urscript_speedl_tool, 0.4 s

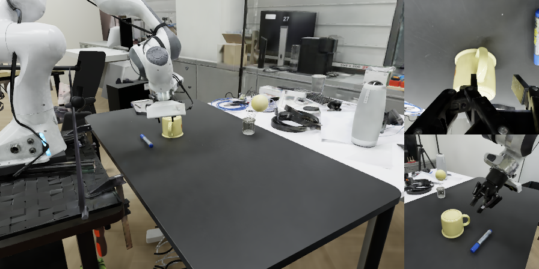R -149 386 1138, -3 81 58, -99 6 -13, 50. Camera 492, 0 37 93, 100 1 0

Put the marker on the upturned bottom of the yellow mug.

speedl(in_tool([-0.040, 0.091, -0.016, -0.15, 0.57, -0.35]), a=5)
rq_move(111)
